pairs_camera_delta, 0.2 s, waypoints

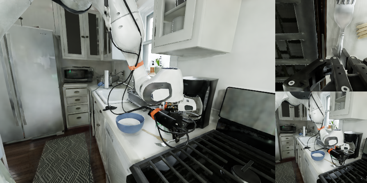R 186 229 549, 17 93 31, -47 -20 86, 12. Camera 365, 4 -98 -21

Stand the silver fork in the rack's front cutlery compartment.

position x=-12 y=-80 z=-19 rotation rx=+0.1 ry=-0.2 rz=+0.4 grip=-12
